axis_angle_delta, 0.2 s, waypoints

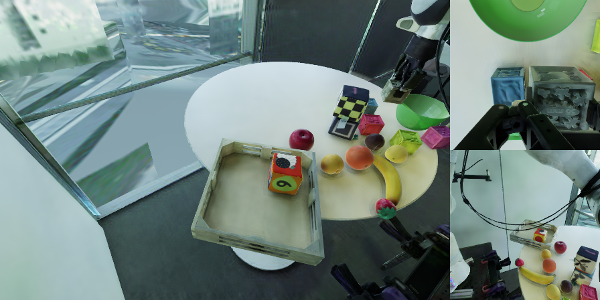R 539 -371 144, 0 -1 -100, -67 74 -1, 50. Camera 315 448 518, 58 -38 -72, -55 -84 0

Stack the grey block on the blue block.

position: 3.4 -1.5 -1.2; rotation: 0.35 0.19 0.92 2.7; gripper: 1.0
